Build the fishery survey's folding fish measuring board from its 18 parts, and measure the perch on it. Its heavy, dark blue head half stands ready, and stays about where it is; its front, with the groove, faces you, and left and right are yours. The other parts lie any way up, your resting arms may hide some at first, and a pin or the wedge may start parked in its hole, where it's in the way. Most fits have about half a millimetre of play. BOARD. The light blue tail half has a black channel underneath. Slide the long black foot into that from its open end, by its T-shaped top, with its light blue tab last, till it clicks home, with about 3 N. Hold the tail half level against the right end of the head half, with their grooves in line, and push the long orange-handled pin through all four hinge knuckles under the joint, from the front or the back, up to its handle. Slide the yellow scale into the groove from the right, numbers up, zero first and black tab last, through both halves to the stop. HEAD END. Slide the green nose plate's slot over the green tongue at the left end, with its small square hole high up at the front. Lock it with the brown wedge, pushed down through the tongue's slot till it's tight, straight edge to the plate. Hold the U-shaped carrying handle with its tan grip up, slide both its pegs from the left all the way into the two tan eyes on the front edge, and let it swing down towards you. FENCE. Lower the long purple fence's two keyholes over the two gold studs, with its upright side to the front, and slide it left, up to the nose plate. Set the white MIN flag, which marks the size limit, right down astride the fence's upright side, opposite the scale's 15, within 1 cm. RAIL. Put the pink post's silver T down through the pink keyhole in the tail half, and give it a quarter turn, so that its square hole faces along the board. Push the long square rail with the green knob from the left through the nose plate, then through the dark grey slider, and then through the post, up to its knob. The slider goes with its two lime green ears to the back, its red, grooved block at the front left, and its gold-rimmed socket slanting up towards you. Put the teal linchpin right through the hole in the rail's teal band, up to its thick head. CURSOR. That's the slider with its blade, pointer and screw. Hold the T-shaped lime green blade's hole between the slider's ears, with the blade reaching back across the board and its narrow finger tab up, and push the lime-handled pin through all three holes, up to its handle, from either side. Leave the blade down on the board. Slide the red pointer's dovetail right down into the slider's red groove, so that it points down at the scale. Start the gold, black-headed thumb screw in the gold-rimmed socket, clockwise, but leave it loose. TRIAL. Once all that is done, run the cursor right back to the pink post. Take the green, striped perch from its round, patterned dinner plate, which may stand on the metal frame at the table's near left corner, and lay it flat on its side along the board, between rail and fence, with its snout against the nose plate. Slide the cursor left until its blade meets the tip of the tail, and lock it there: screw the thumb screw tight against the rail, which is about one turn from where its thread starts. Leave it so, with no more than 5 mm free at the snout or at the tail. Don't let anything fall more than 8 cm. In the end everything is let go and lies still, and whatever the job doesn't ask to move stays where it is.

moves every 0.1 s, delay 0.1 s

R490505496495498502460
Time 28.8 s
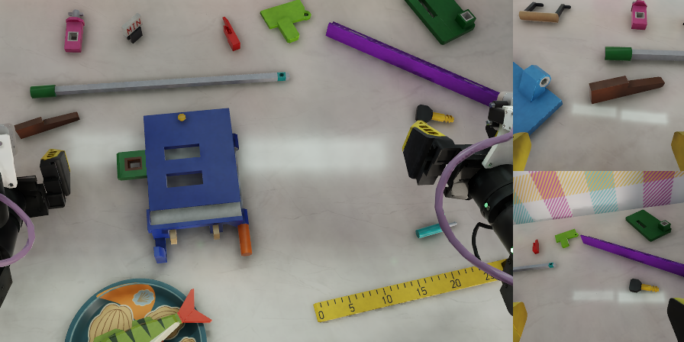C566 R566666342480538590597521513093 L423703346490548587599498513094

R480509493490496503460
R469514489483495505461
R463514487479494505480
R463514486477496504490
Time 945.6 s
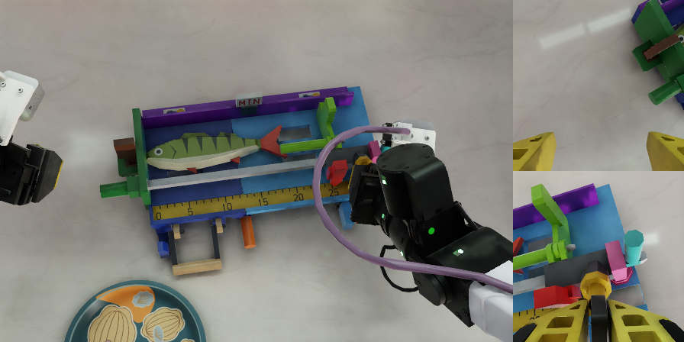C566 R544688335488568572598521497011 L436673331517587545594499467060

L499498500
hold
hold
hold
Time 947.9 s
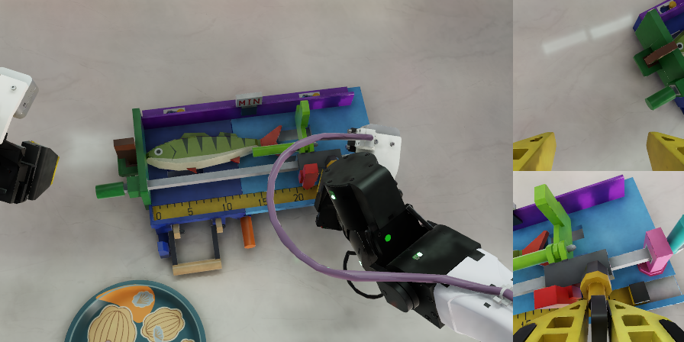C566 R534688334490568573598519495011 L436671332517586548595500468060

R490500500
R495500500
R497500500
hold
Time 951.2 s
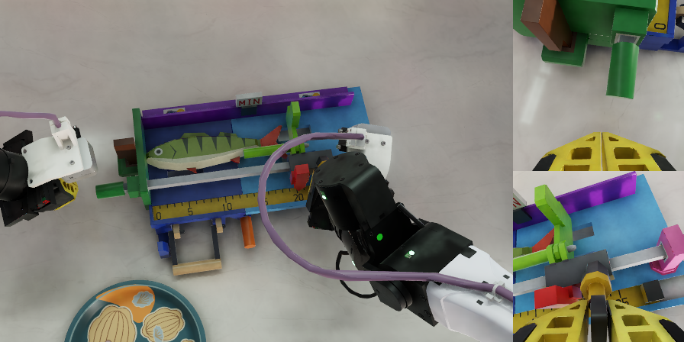C566 R531688333488568572598520497011 L447696331552583520530504405000

L512505494496503495500
L512505493496503495500
L512504493496503495500
L512504493496503495500
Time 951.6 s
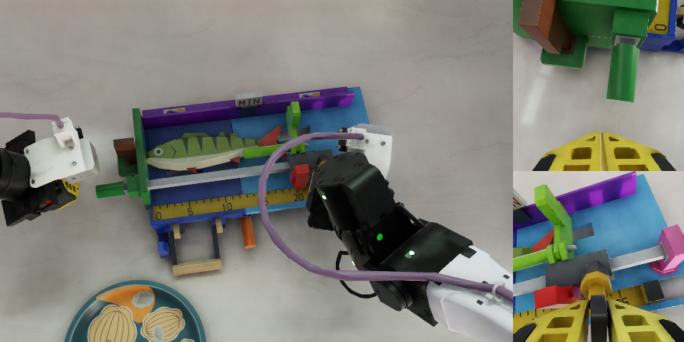C566 R531688333488568572598520497011 L447697331552583520530504405000

L510503493496502496500
L507502495497502497500
L504501497
L502500498
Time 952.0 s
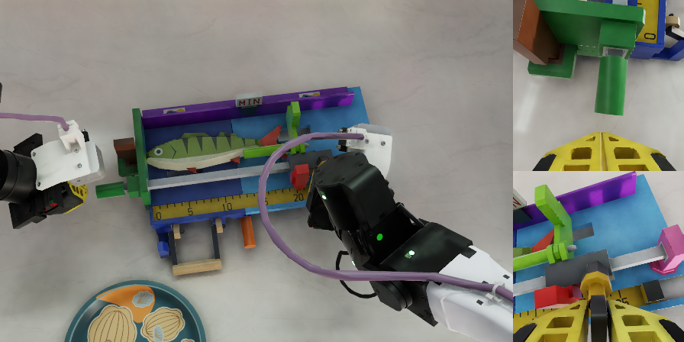C566 R531688333488568572598520497011 L450698330555582517528501404000

hold
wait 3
L502500499
L505500499
L505500499
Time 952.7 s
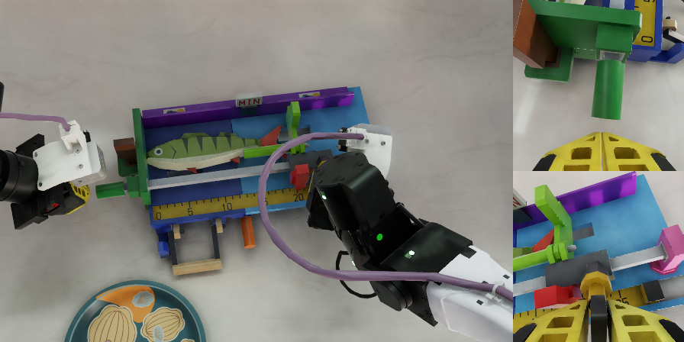C566 R531688333488568572598520497011 L451698330556581516527500404000

L505500500
L505500500
L506500501
L507500502
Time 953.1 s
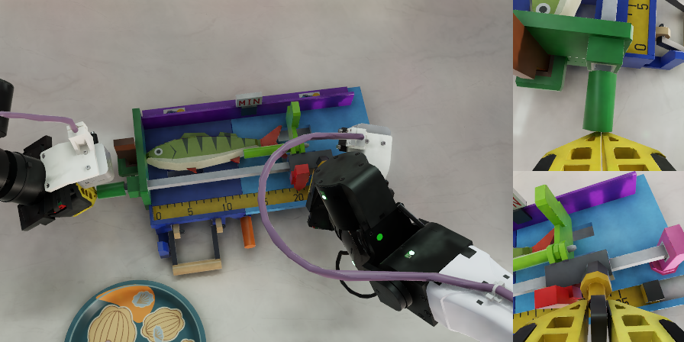C566 R531688333488568572598520497011 L453698329557581514527498404000

L504500503
L502500504
L502500504
L502500504
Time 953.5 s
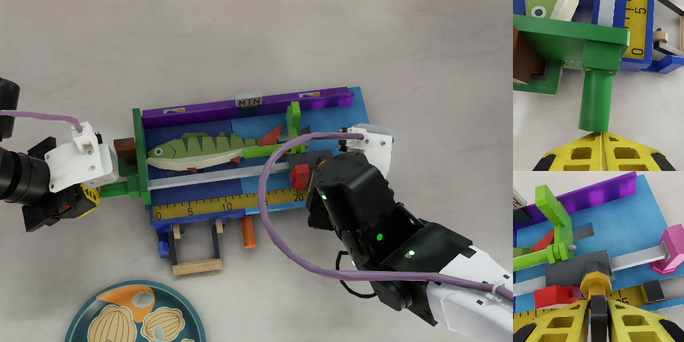C566 R531688333488568572598520497011 L454698329556581514528497404000

L502500504
L502500504
L502499504
L501498504
